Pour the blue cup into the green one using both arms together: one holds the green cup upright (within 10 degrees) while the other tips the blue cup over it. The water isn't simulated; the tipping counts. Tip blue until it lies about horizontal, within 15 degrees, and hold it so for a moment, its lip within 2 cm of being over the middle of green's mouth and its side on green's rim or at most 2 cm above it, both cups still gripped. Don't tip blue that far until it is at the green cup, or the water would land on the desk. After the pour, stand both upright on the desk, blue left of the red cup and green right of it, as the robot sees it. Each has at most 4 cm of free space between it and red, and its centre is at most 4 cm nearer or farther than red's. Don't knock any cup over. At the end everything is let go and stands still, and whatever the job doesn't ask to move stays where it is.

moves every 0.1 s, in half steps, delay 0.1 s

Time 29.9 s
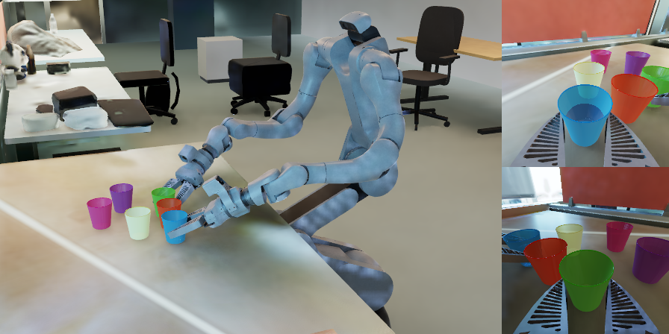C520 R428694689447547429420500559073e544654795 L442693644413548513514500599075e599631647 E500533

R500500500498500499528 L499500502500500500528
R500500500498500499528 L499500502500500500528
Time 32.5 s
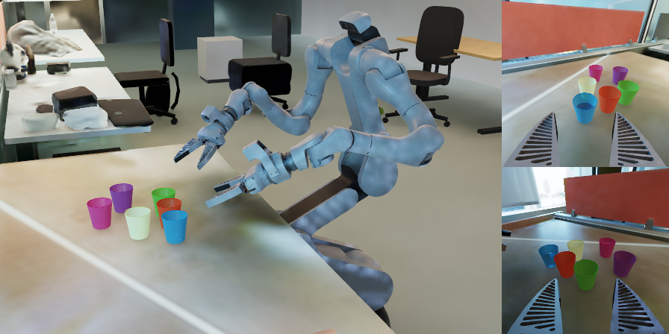C520 R445665713447547429420500560098e552659810 L472665640413548513515500599100e630618644 E500533

hold
hold
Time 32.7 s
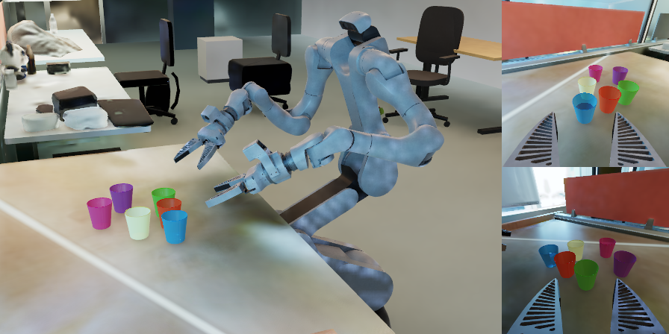C520 R445665713447547429420500560098e552659810 L472665640413548513515500599100e630618644 E500533

hold
hold
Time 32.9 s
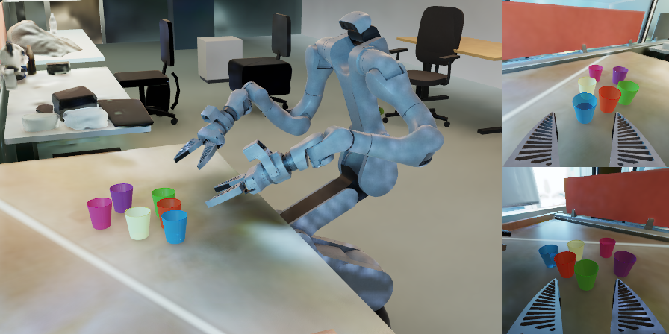C520 R445665713447547429420500559098e552659810 L472665640413548513514500599100e630618644 E500533

hold
hold
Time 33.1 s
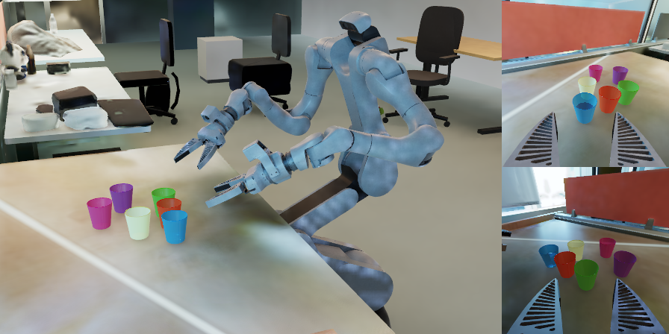C520 R446665713447547429420500559098e552659810 L472665640413548513514500599100e630618644 E500533

hold
hold
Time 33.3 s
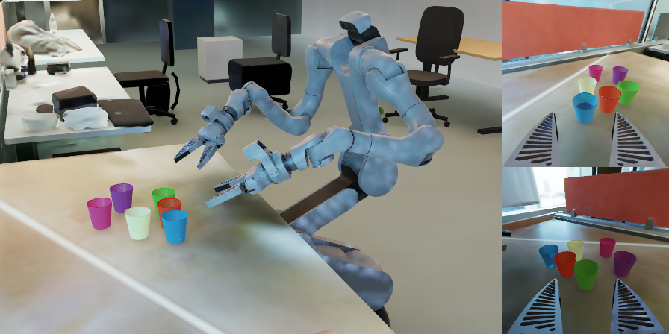C520 R446665713447547429420500559098e552659810 L472665640413548513515500599100e630618644 E500533

hold
hold
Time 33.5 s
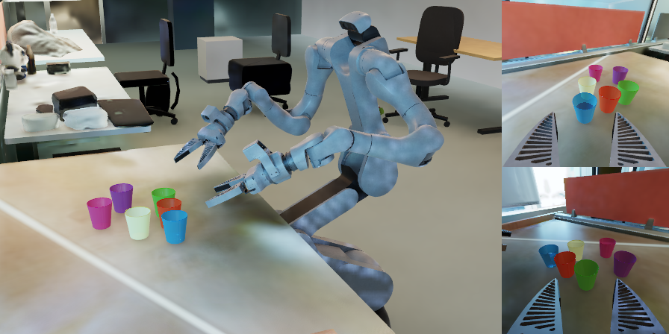C520 R446665713447547429420500559098e552659810 L472665640413548513515500599100e630618644 E500533

done
